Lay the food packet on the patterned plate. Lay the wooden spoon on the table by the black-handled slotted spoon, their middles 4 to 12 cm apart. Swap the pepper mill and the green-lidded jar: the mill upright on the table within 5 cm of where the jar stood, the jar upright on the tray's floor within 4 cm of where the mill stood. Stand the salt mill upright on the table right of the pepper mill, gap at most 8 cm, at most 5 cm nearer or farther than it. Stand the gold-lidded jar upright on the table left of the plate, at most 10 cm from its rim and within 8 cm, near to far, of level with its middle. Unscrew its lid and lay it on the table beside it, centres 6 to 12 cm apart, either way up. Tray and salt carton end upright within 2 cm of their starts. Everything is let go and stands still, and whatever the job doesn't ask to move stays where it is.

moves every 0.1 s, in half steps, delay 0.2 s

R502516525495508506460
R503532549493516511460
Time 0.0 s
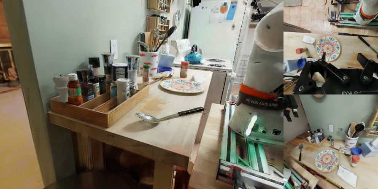C521 R556473440533593516465527410088e629422360

R502546573488522514460
R502542565489520512470
R500544565488522514480
R496544566486524517491
R494546575485528519500
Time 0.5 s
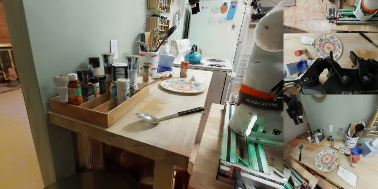C521 R558479450529595509456521413044e626420364

R496536560488522514500
R495534564488524514500
R491534570488524516500
R490538581487526519500
R492528568488522514500
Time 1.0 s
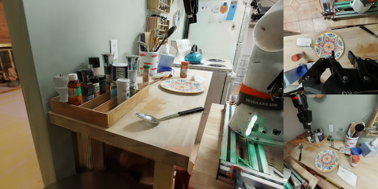C521 R558488461520598499443511418044e620418369

R493532571488522514500
R492532576486522517500
R494538586485524519500
R496530573488518514500
R497532576488518514500
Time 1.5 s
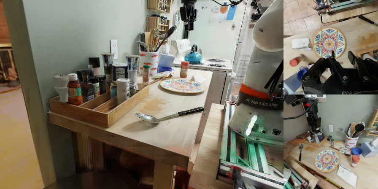C521 R559496474509599489430498429044e613415378

R494534582488520514500
R493538590486522517500
R497530576490518514500
R498534580490518514500
R495538585488520516500
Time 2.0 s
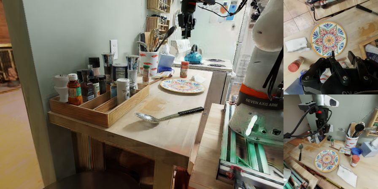C521 R559503484499598482422488438044e605415388

R496542594487522519500
R500534580490518514500
R501542582490518514500
R494546582490520514500
R494554586489524518500
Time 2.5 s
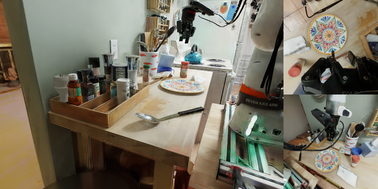C521 R559511496488596476416477450044e595416399

R497564589487526519500
R498572587485526519500
R499574582485526519500
R496574573490530520500
R493574565495534523500
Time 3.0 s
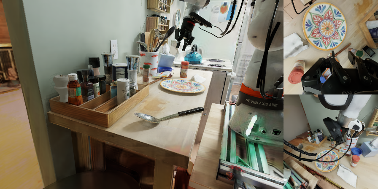C521 R559523508472592472413463468044e586422412

R491570557502540525500
R492568553508544527500
R492568540510546526500
R491568530513548527500
R490570520513548527500
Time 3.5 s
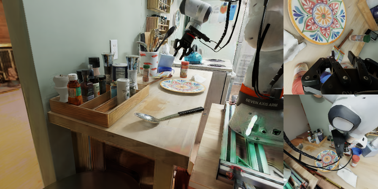C521 R557538517453586482413451490044e581427422

R490570516515550527500
R493570511512546524500
R496562508511542522500
R497554505510534518500
R502532506508524512500
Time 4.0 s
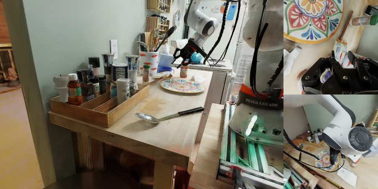C521 R555551520438578504422438511044e581428424

R502526506507520508500
R500520506507518508500
R500518506507516508500
R501520504507514508500
R504520505506514506500
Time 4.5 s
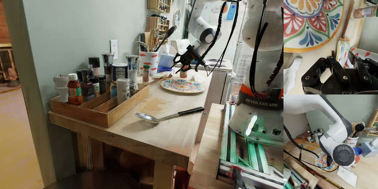C521 R553558520434574514429433520044e580430425

R504520505506514506500
R504520505506514506500
R504518505506512505500
R506512505505508503500
R506506505504504501500
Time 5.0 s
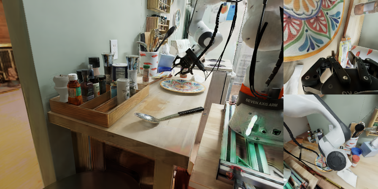C521 R553561520433571521433430524044e580431426

R504502505
R504500507
R504500507
R506498506
R506498505
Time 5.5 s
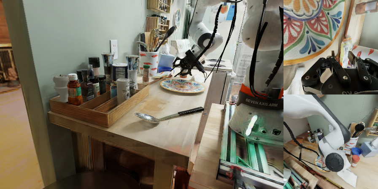C521 R553562520433571522433429524044e580431427

R503498503
hold
hold
hold
hold
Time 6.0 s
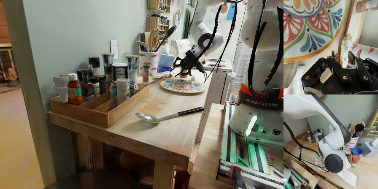C521 R554562521433570523434429523044e580431427

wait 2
R480508504
R465516509
R456522514
R467522515
R471524520
R475524520
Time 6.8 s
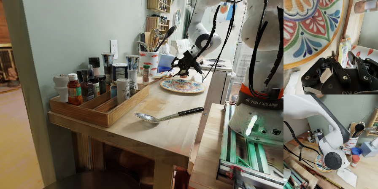C521 R549563521432570523435428524044e579432427

R476524522
R476524522
R478524522
R478522522
R479522519
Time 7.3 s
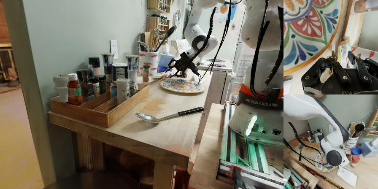C521 R545565522432570523435428524044e577433429

R481520519
R485518517
R490516516
R492512515
R494512514
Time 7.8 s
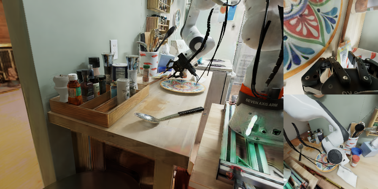C521 R542567523432570523434428523044e576435430

R496510514
R496510514
R495510512
R497510509
R499506504
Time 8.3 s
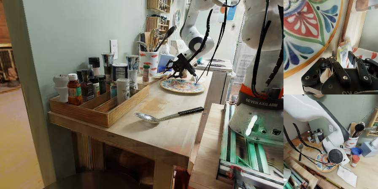C521 R542567524432570523434429523044e575435430

hold
R503498501
R502496499
R501496497
R499498498
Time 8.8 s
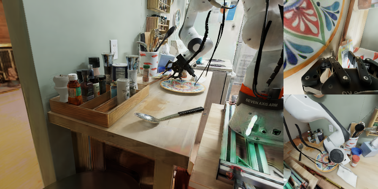C521 R542569525433570523433429523044e574437431

R499498496
R499498496
R499498496
R499498496
R501498497
R501498497501500502460
R501500497501500502460
R501500497501500502460
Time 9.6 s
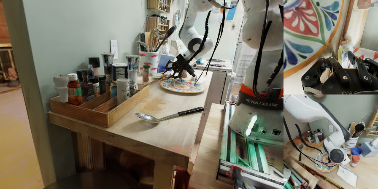C521 R542568525433571523434429523041e574437431

R505504494500500500470
R505508494499500498476
R505506494499500498479
R510462491500500500480
R515416489500500500481
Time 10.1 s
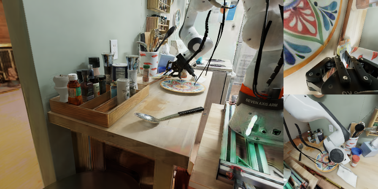C521 R541568525432570524434428523020e575435430

R528404464500490500481
R535402439501480502490
R532418427499476503490
R534442409497472505490
R536460403498468507490
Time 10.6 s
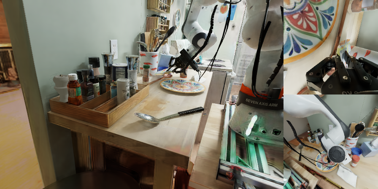C521 R547558521432571520432429519019e579431426

R539470398500464506490
R543474396502462506490
R543472398502462506490
R541470399502460508490
R541468399502460508490
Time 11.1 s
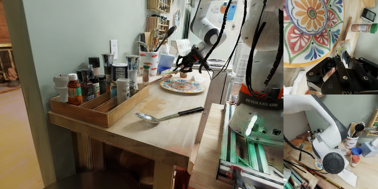C521 R555557505429570506430429509019e585426421

R544470400504460507490
R545470402504462507490
R543478403504460507490
R541486405502458508490
R537492417502460508490
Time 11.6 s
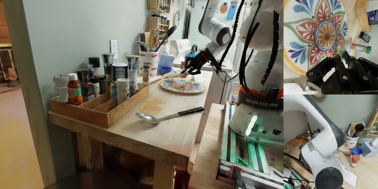C521 R564556489428568490432427493019e590423418

R527506439504472505490
R517516461503482503490
R511524474501488504490
R509526482501490502490
R507524489501492502490
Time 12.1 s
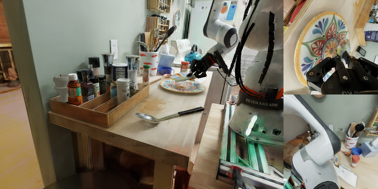C521 R569559478428567480435426483018e592423418

R505520494501494502490
R502516499501496504490
R499512503
R497512505504498505490
R497510505504498505490
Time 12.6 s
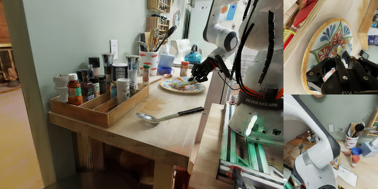C521 R571564475429567478435426483018e590425421

R496504508
R497500509
R497496509
R497496509
R497496509
